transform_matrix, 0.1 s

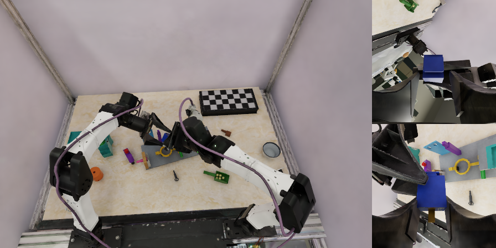R 286 -10 248, 64 52 -57, 8 -78 -62, 42. L 313 14 249, -14 -86 -50, 57 -48 66, 58. Camera -131 -43 983, 56 -3 -83, -6 -100 0
right matrix: 0.768 0.076 0.636 0.286 -0.350 -0.781 0.517 -0.010 0.536 -0.620 -0.573 0.248; gripper: 0.042
left matrix: 0.808 0.573 -0.139 0.313 0.193 -0.480 -0.856 0.014 -0.556 0.665 -0.499 0.249; gripper: 0.058

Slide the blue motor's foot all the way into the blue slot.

right matrix: 0.766 0.076 0.638 0.286 -0.354 -0.779 0.518 -0.010 0.536 -0.623 -0.570 0.250; gripper: 0.000
left matrix: 0.805 0.576 -0.141 0.315 0.194 -0.481 -0.855 0.017 -0.560 0.661 -0.499 0.247
